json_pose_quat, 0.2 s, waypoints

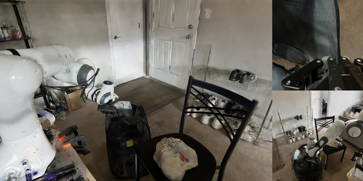R 560 442 -213, 2 25 -97, -75 64 15, 6. Camera 8 -570 567, 59 67 -44, 74 -67 -3
{"arm": {"position": [0.560, 0.442, -0.213], "rotation": [0.062, -0.408, 0.904, 0.113], "gripper": 0.006}}

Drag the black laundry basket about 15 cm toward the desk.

{"arm": {"position": [0.562, 0.440, -0.199], "rotation": [0.064, -0.409, 0.903, 0.116], "gripper": 0.000}}
